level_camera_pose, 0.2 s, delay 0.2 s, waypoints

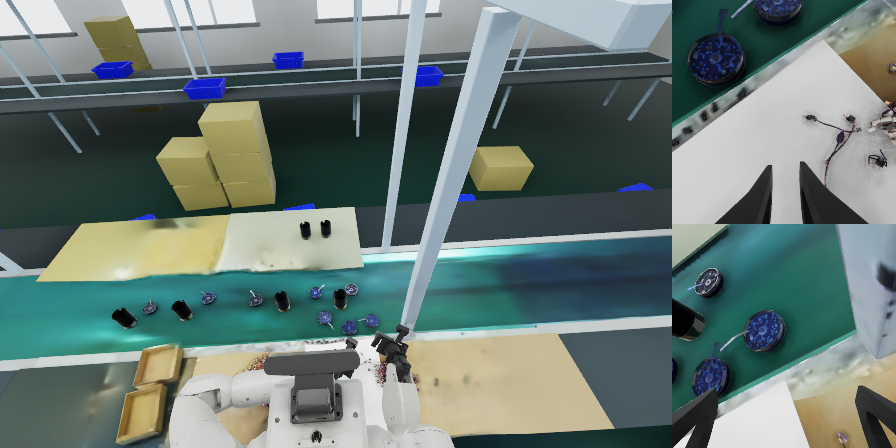R 169 1188 498, -4 62 78, 87 41 -28, 89. L 14 1223 438, 35 75 56, 84 1 -54, 18. Camera 1291, -3 71 70, 100 4 0
R542797375496562578587541472089 L504806359535575556584501446018

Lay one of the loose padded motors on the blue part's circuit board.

L506809353535576555584500446018
